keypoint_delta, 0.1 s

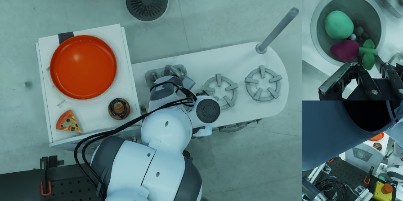R 149 1316 219, -3 98 19, 63 -13 77, 34. Camera 967, 0 98 18, 100 0 0

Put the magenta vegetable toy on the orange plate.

R500501500520495524477504473
